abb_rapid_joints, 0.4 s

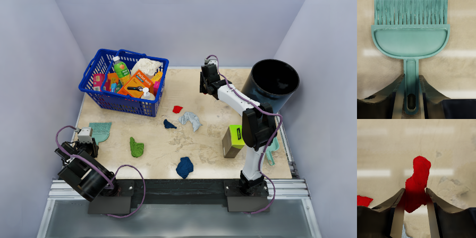R joints 23 112 87 -19 18 15, 489 -146 138, 74 -1 -67, -1 -100 1, 32. L joints 54 69 11 7 40 39, 205 430 19, 80 1 -60, 0 -100 0, 21. Camera -163 9 978, 48 -1 -88, 0 -100 1
T_ROB_R: MoveAbsJ [22.7,111.6,86.5,-19.0,17.8,15.5], vmax, fine, tool0;
T_ROB_R: g_MoveTo 32.2;
T_ROB_L: MoveAbsJ [53.8,69.3,11.0,6.9,39.8,38.9], vmax, fine, tool0;
T_ROB_L: g_MoveTo 21.3;

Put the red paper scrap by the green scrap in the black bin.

T_ROB_R: MoveAbsJ [14.3,102.1,99.1,-40.3,11.0,7.6], vmax, fine, tool0;
T_ROB_R: g_MoveTo 26.7;
T_ROB_L: g_MoveTo 0.0;
